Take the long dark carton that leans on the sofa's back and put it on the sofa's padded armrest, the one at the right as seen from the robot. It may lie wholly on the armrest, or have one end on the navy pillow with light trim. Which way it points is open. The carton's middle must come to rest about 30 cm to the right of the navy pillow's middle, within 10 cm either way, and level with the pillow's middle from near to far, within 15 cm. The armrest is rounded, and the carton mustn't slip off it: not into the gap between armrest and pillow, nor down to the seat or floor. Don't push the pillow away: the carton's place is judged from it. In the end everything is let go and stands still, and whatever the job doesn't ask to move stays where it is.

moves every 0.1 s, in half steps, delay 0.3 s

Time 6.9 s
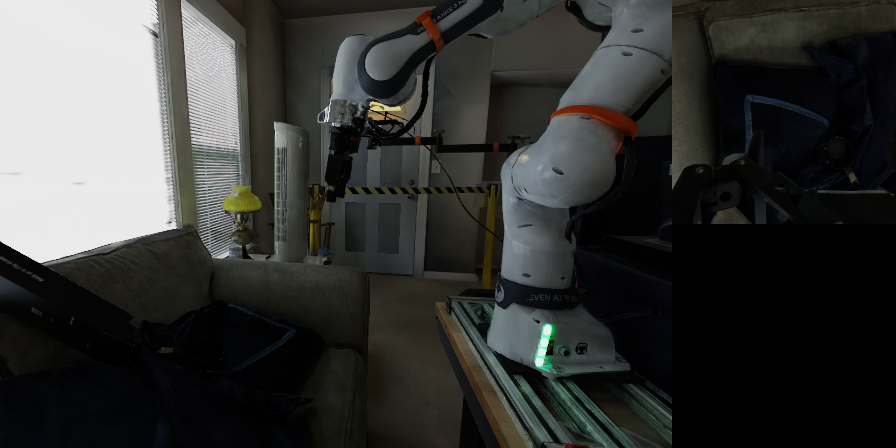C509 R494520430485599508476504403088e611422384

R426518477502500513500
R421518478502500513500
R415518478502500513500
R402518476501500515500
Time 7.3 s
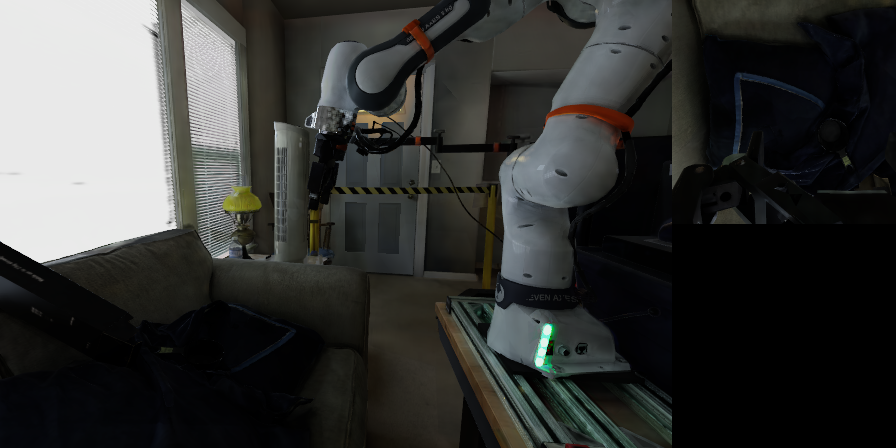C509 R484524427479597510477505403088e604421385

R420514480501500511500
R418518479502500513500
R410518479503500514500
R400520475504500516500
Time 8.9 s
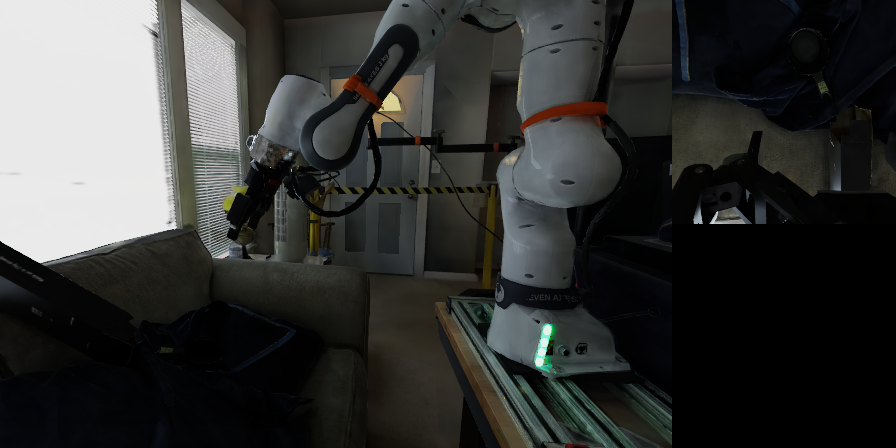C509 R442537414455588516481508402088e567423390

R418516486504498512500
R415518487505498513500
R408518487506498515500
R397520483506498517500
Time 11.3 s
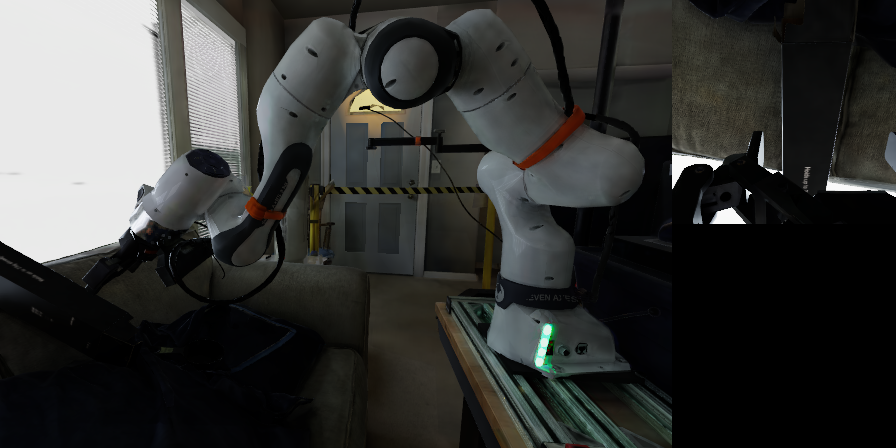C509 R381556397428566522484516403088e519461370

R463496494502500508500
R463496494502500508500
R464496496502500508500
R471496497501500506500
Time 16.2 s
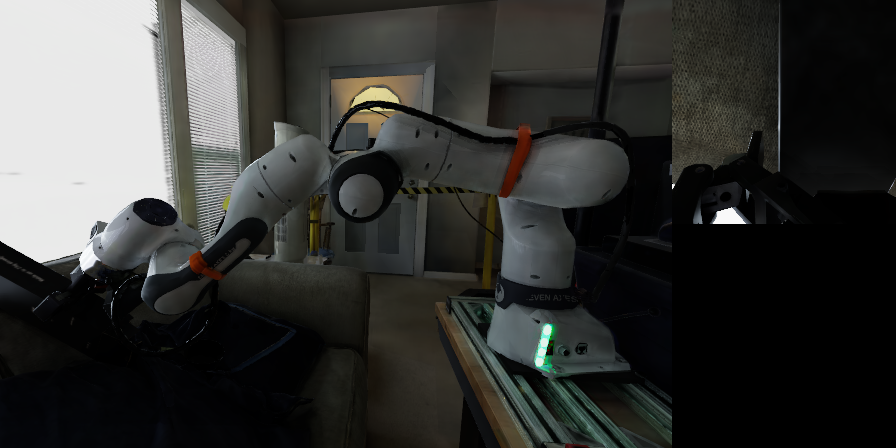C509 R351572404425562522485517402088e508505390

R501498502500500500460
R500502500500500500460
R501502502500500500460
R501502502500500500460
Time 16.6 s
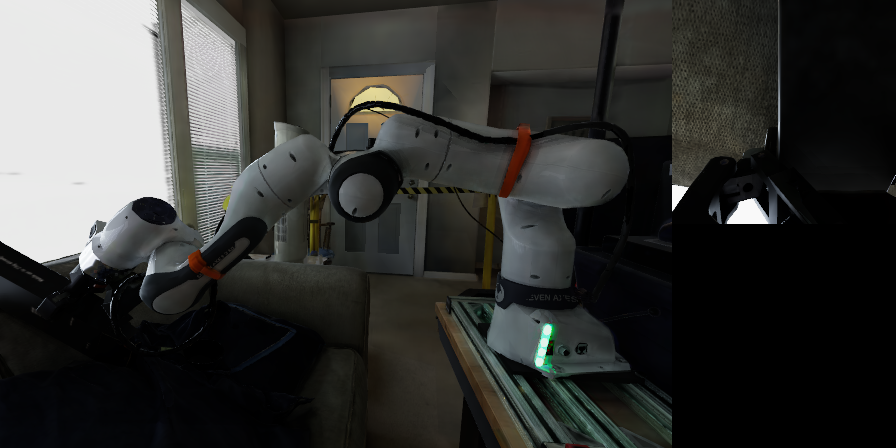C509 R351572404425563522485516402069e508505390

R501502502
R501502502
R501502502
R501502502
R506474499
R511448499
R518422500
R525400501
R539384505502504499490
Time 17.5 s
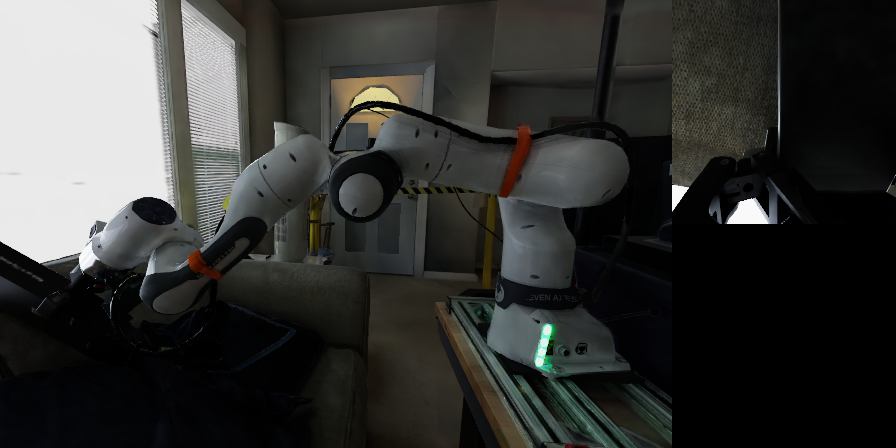C509 R351572404425563522485516402069e508503390

R555378510502508499490
R572378517501512497490
R585380526498514496490
R576412522498512496490
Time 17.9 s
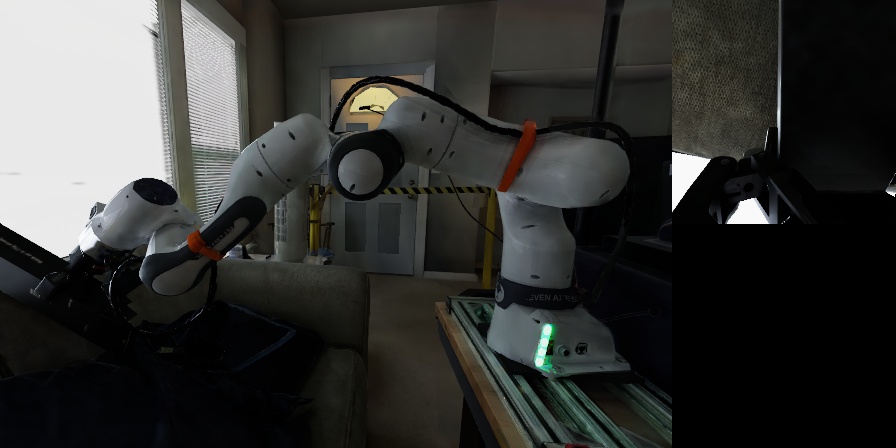C509 R351558405424561523484517403068e509492389

R565446514498508496490
R552474505498504496490
R539490498
R531490495
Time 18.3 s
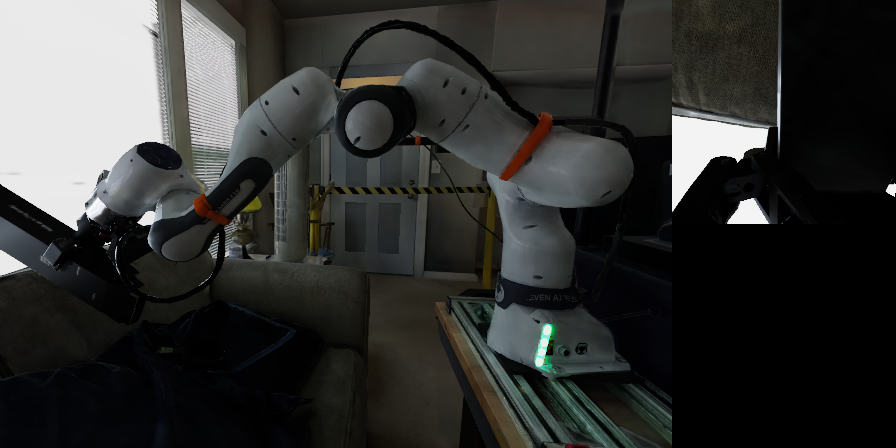C509 R357544409426561527479518404068e511477386

R524486494
R521486498
R521494501
R517506503
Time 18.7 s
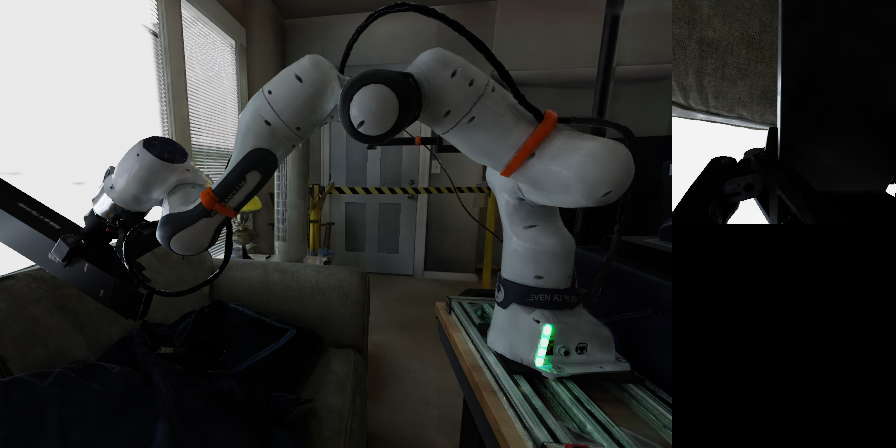C509 R359544408426561527479517404068e513472385

R511514503
R504514503
R498510501
R494504501
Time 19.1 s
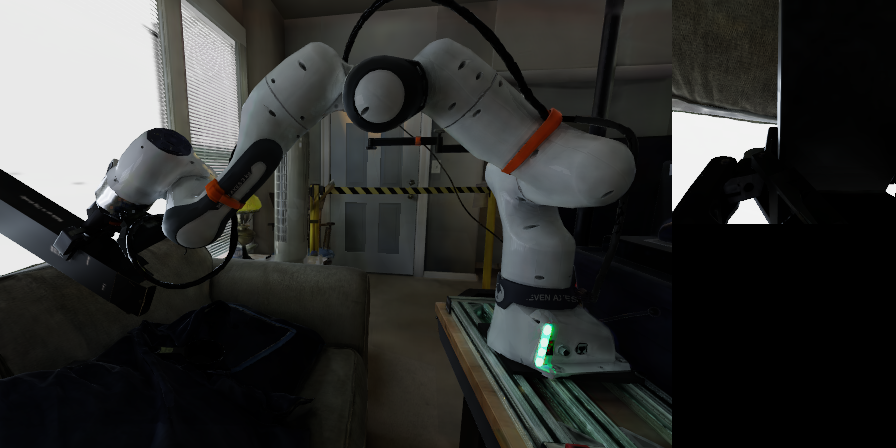C509 R362542408426562527479517404068e514468384

R493500499
R493498499
R493498499
R493500499
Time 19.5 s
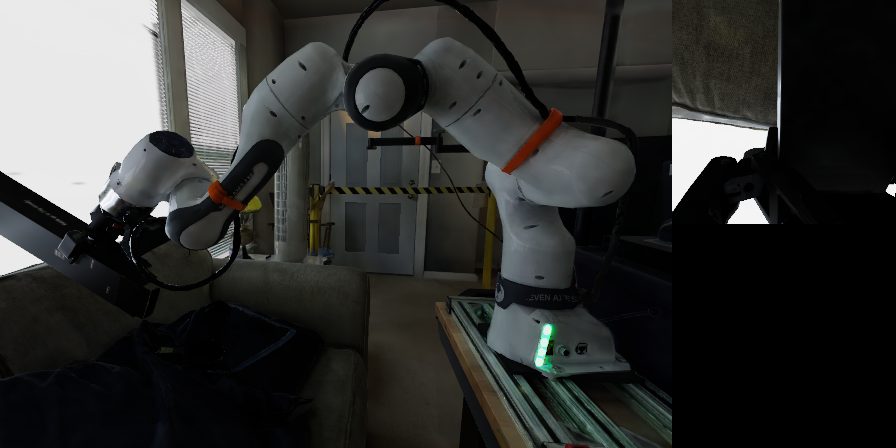C509 R363543408427563527479517404068e514468384

R494500501
R494500501
R494500501
R494500501
R494500501
R494502501
R495502503
R496502502
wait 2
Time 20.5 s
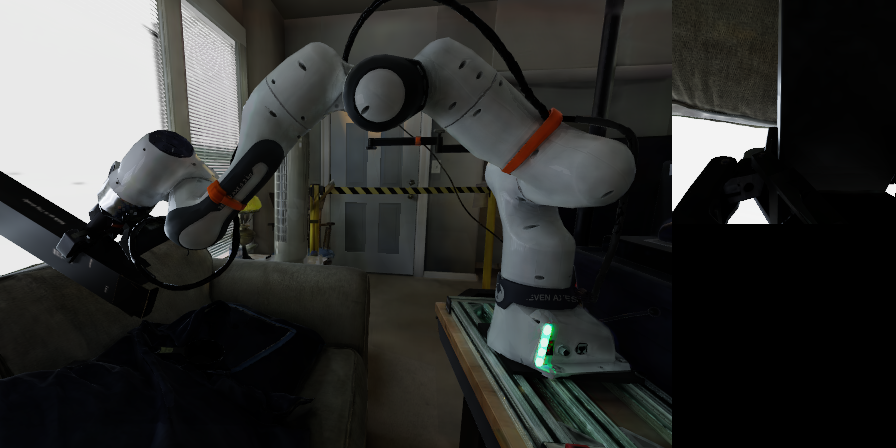C509 R362543408427562527479517404068e514468384

hold
hold
hold
hold
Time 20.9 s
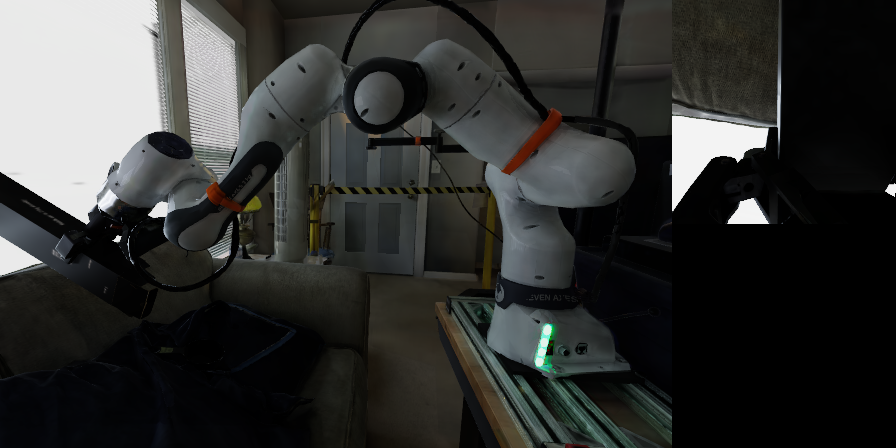C509 R362543408426562527479517404068e514469384

hold
R522500525496510500490
R543498545493520499490
R563498562490528498490
R561498545492522497490
R573494541489524497490
R583492543487526497490
R592490552485530497490
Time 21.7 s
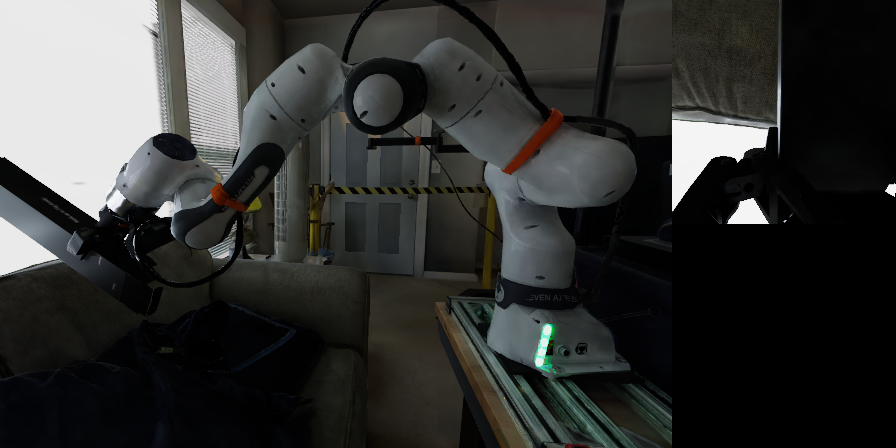C509 R365543417429562534469516406068e515468383

R583492539487524496490
R586494541487524496490
R591494546485528497490
R599496553485532497490
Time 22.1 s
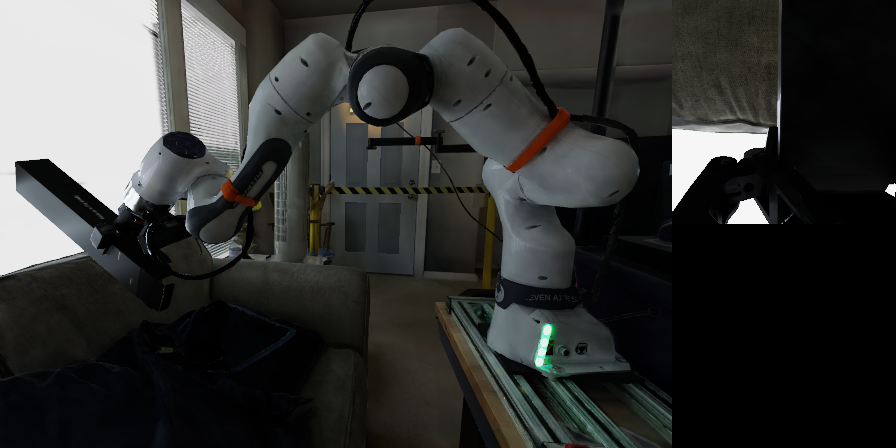C509 R372542426433562540458512410068e517464381

R584496538487524496490
R587498538486526494490
R592498543484528495490
R599498553484534495490
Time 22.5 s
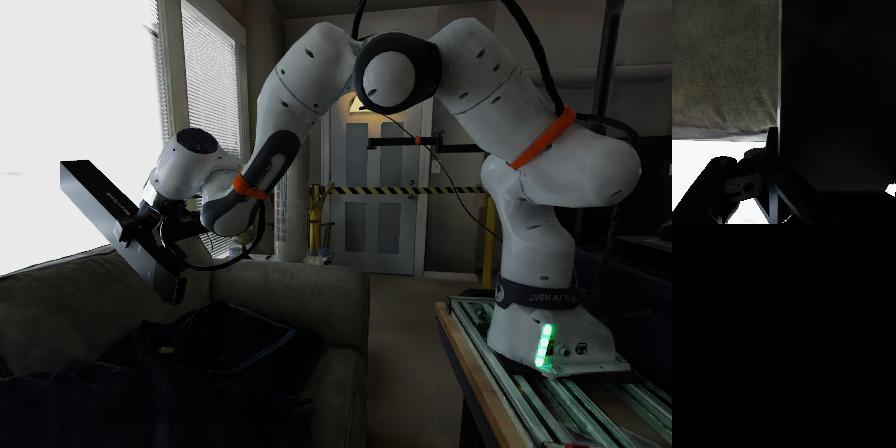C509 R380541435437564545448508415068e519459380

R584500538487526496490
R584502538486528494490
R589506542484530495490
R594506551484532495490
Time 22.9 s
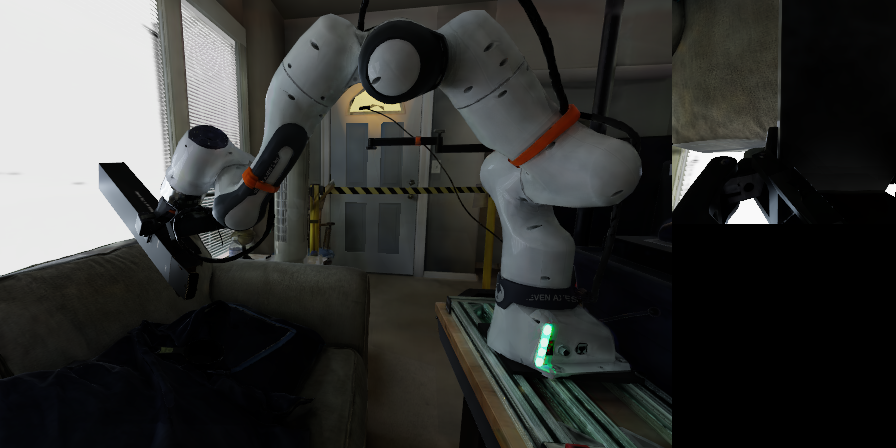C509 R388541444443566549437504422068e522455380

R582504537487526496490
R581506539487526496490
R583510543484528495490
R589514551484532495490
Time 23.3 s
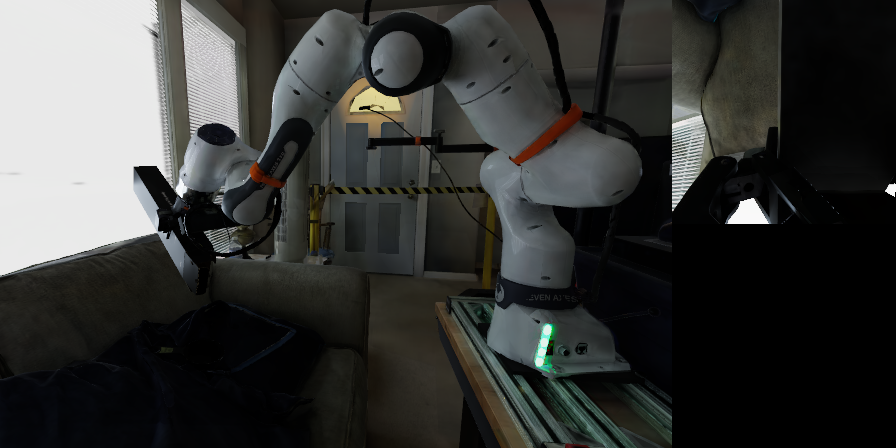C509 R396541453450568554428501431068e523453380

R575510536485526497490
R575512540485526497490
R576516547483528497490
R581520557483532497490
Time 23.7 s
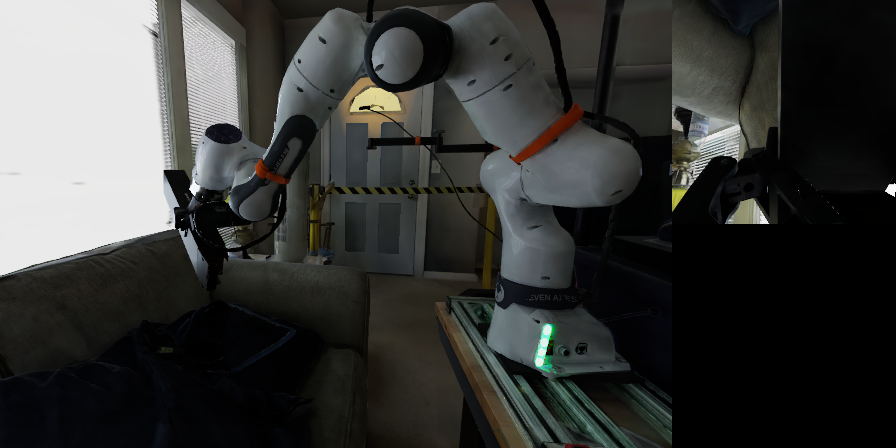C509 R404542462458570557419499441068e524451382

R568516541485524497490
R568518544485524497490
R568522546483526497490
R572526553481530498490
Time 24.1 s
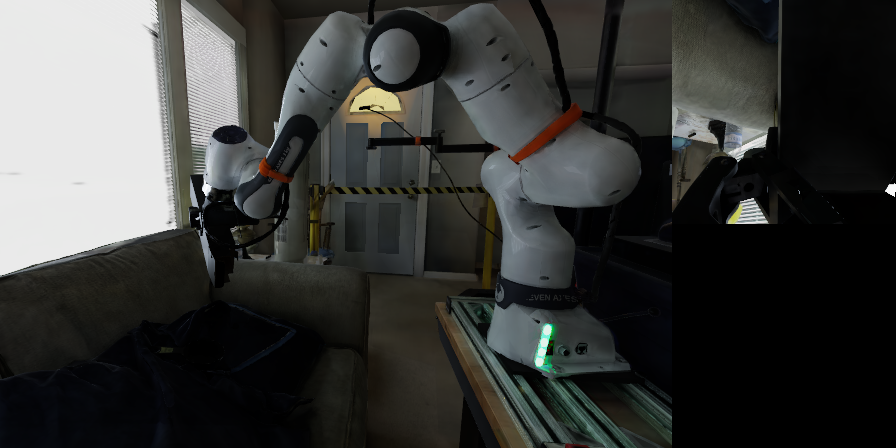C509 R411544471465573559412497452068e525451384

R558524535483524497490
R555530537483524497490
R553534542484526499490
R553536551484530499490
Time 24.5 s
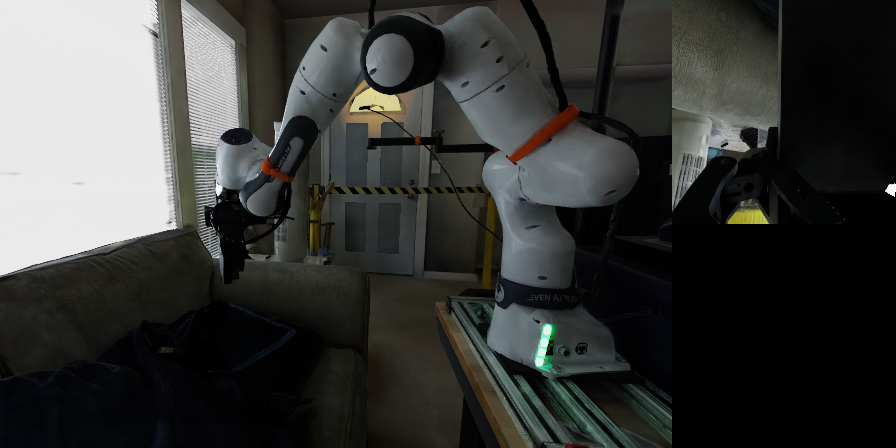C509 R418546481473575560407495463068e525451388

R542530542486524498490
R537534546486524498490
R535540552486526498490
R539546559486528498490
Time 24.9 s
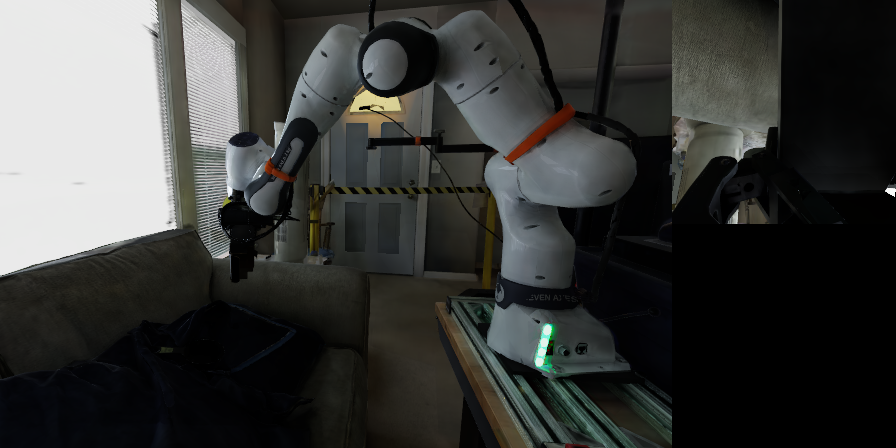C509 R426550490480578559403494475068e524452392

R529540544488522499490
R528544546488522499490
R529548548487524500490
R534554557487528500490
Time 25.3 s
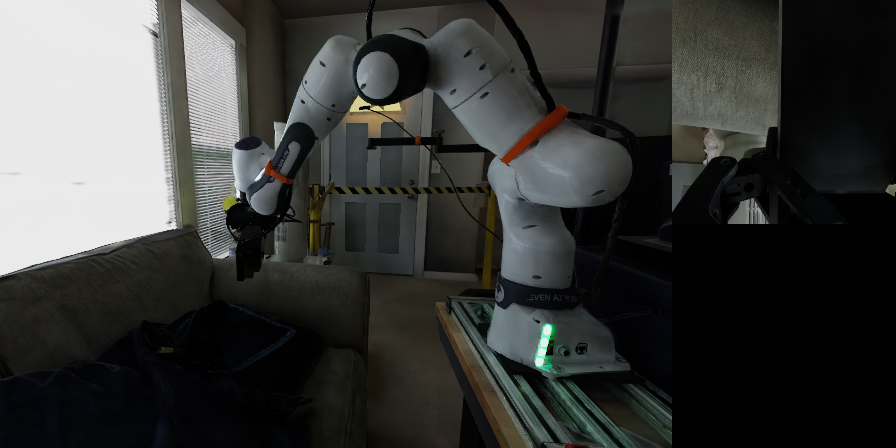C509 R432554499487581558401493487068e523454397

R526544543488522499490
R525552544488520499490
R524560542487522500490
R525570545487524500490
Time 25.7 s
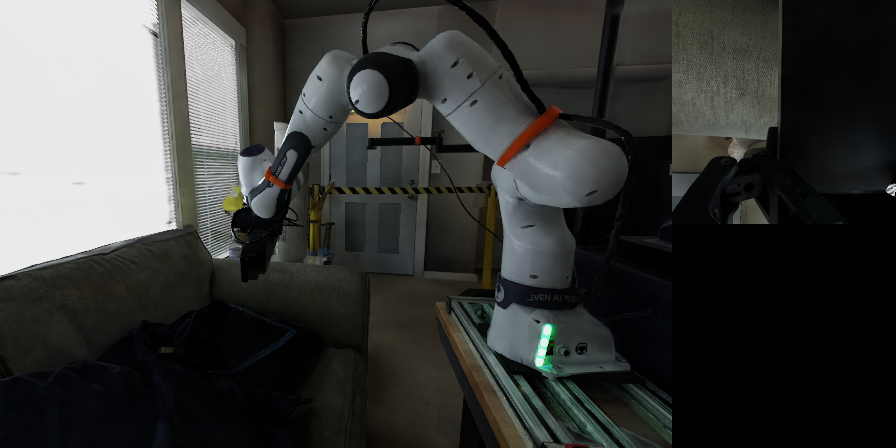C509 R437560508494583556400493499068e521459402

R519556533489518501490
R511568521491512500490
R504578507491510500490
R500582500491508500490
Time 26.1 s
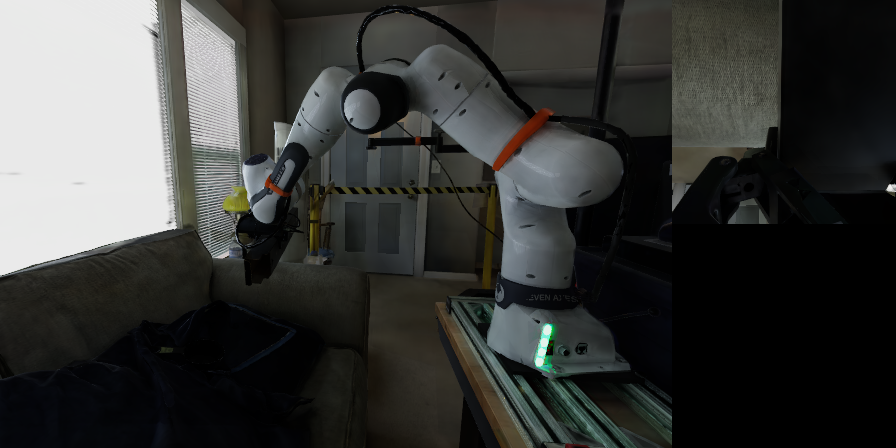C509 R441567516499585553401493509068e519465407

R498580496494506501490
R498572496494504501490
R495560496
R495548496
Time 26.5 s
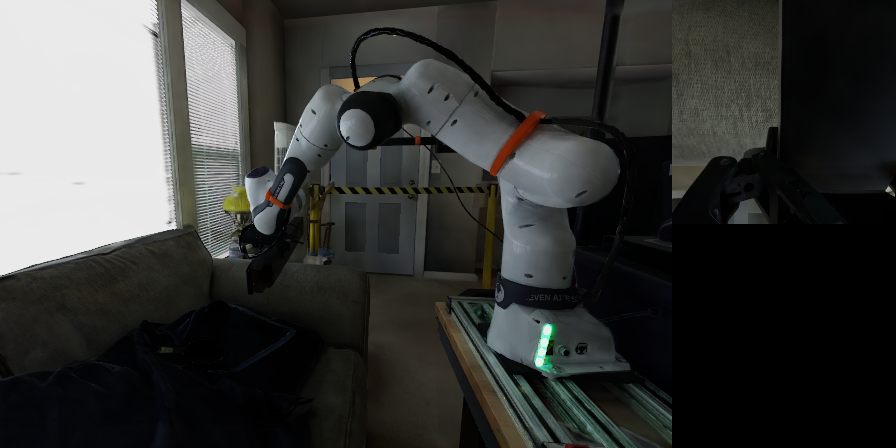C509 R442578517501585552401494512068e517471410

R495540498
R496526497
R496524497
R497522495
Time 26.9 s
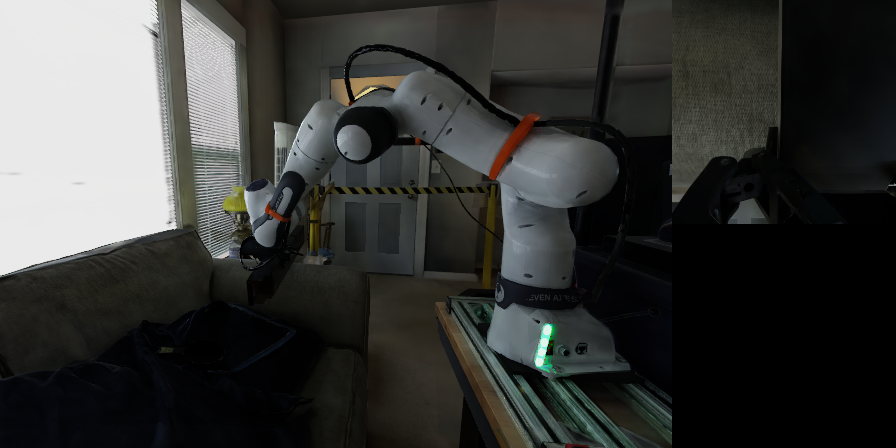C509 R442585517502586552401495512068e516476412

R497524495496502505490
R497528495
R497528495
R497524495
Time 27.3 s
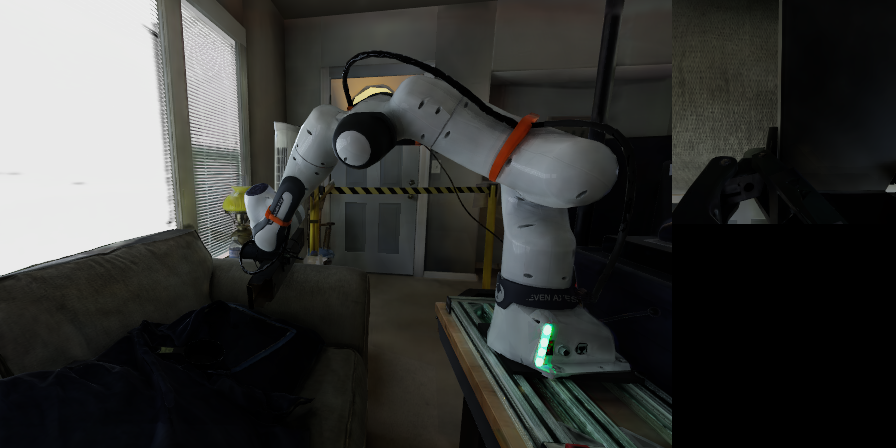C509 R442588517502586552401495512068e515478412

R498518496
R498512496496502505490
R500508496496502505490
R499508494495502503490
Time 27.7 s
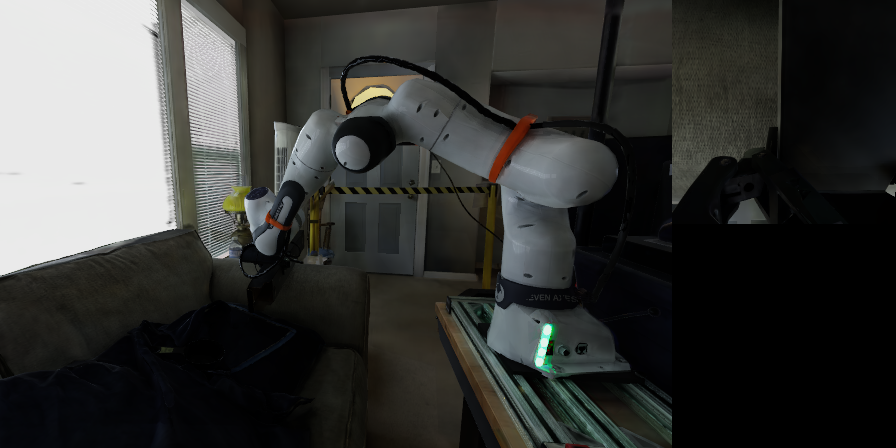C509 R442590517502585552401495512068e515480412

R499508494495502503490
R500506496
R501504497
hold
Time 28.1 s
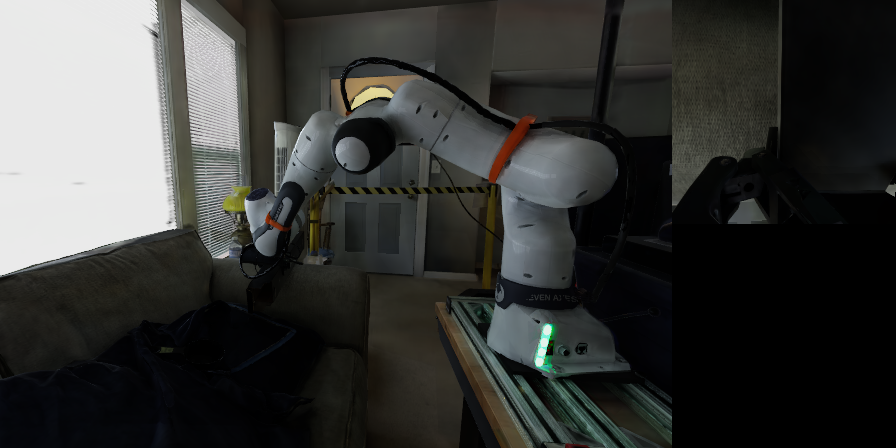C509 R442591517501586551401494513068e515480413

hold
R503502496
R503502496
R503502496
